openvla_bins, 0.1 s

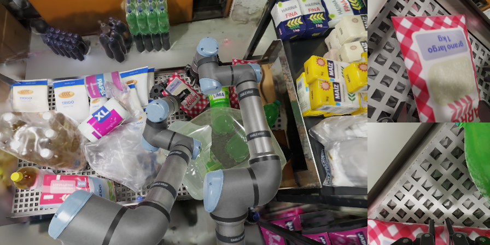R 48 -193 1136, -13 25 96, 74 67 -7, 16. L -18 -104 1103, 25 -21 95, 72 -62 -32, 87. Camera 1082, 0 -29 -96

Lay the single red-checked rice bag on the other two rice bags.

128 129 130 128 128 128 0 129 128 130 128 128 128 254
